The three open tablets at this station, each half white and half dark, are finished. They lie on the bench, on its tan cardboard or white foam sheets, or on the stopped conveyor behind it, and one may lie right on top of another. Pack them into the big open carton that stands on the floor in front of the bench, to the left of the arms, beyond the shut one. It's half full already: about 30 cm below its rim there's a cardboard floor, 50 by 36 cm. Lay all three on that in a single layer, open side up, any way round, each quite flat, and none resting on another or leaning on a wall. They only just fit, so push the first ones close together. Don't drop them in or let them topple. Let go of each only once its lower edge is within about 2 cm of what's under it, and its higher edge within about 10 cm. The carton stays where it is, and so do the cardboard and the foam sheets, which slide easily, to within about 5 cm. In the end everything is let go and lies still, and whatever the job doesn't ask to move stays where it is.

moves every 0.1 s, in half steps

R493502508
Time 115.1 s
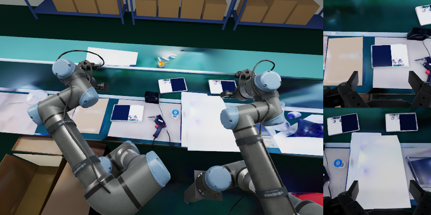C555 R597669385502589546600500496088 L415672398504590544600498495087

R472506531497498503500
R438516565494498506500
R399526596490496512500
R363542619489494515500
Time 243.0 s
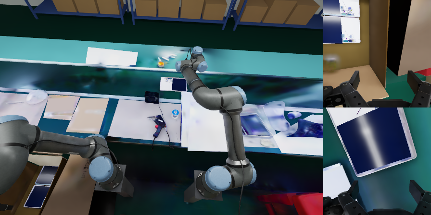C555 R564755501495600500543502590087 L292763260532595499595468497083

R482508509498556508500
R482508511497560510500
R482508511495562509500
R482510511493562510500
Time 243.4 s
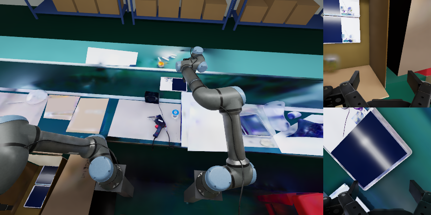C555 R561756502489599501573508568087 L292763260532595499595468497083

R482508511493560508500
R482508509491558508500
R482508509491556508500
R482508509491554510500
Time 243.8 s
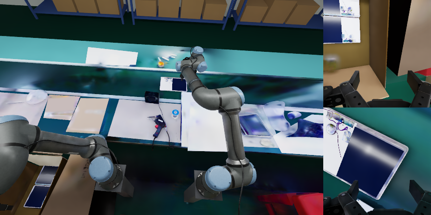C555 R558756504484599501592515536087 L292763260532595499595468497083

R485508508491552508500
R487506508491548508500
R487506508492542506500
R487506508494536506500
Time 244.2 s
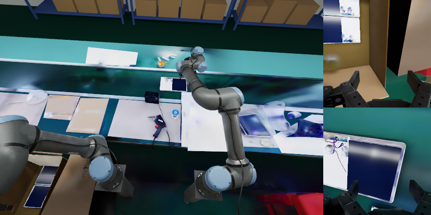C555 R555757505479598501598520507087 L292763260532595499595468497083

R491506508494528505500
R492506504495522503500
R497508501496512501500
R497506501497506501500
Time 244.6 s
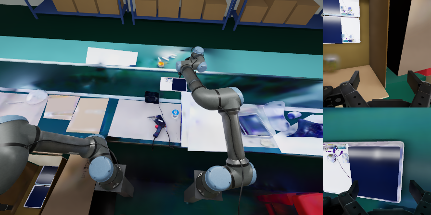C555 R554757506478597501597522495087 L292763260532595499595468497083

R499506502
R500506500
R502506501
R500506500
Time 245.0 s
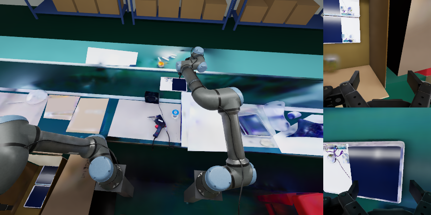C555 R554757506477597501597523494087 L292763260532595499595468497083

hold
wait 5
L494498513
L480498550497500501500
L462498608494500505500
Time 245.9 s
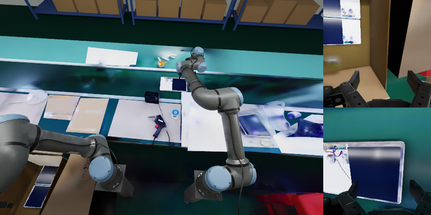C555 R554757506477597501597523494087 L291762263532595498595468497083

L450500669493500508500
L448498721493500510500
L460498764494500513500
L482496796494502513500
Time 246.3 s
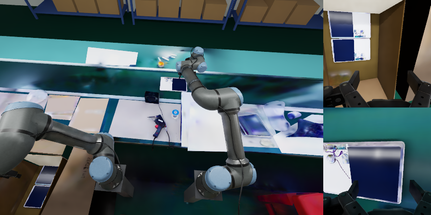C555 R554757506477597501597523494087 L283762300527596494596473498083

L512496820495502515500
L519496709497500510500
L539496711499500510500
L566496732501500509500
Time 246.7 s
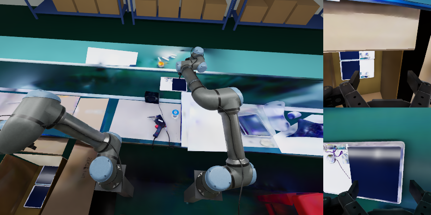C555 R554757506477597501597523494087 L288762351519598492598480498083

L561496707502500507500
L575494684502498507500
L594492688502500507500
L637492739504500508500
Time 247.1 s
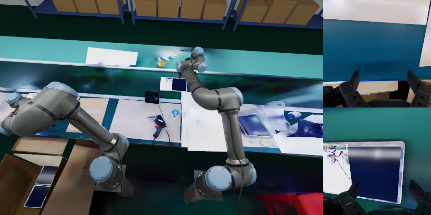C555 R554757506477597501597523494087 L304761390515599493599485497083

L630494689505500506500
L605494639505500504500
L568498584
L529498536
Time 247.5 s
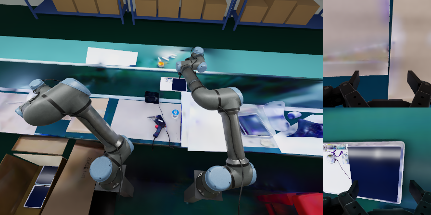C555 R554757506477597501597523494087 L322760413513599495599487497083

L505500510
L497500501
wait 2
L502500513
L516498549
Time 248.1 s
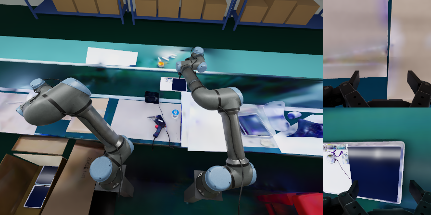C555 R554757506477597501597523494087 L322760415513599495599487497083

L541496603501500503500
L574492659
L611492702504500501500
L655492735
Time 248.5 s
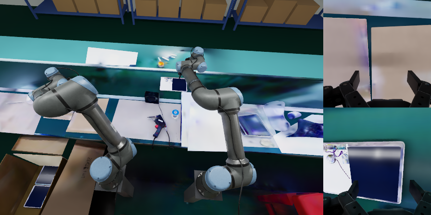C555 R554757506477597501597523494087 L337758445512599497599488497083

L707494751505500497500
L648496663
L682498657505500497500
L737498668503500497500
